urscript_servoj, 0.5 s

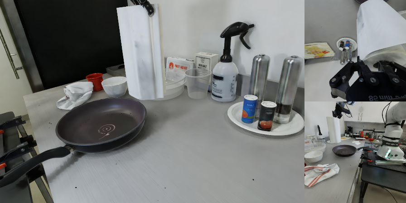R joints 14 -2 -31 -133 -11 164 11, 611 -179 377, 51 -18 -84, 32 95 -1, 34. Camera 260 -673 390, 50 75 -44, 80 -59 -9
servoj([0.2498, -0.0269, -0.5405, -2.3150, -0.1908, 2.8639, 0.1935])
rq_move(156)

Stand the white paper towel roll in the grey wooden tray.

servoj([0.3695, 0.0943, -0.3878, -2.1571, -0.4468, 2.7729, 0.6998])
rq_move(254)
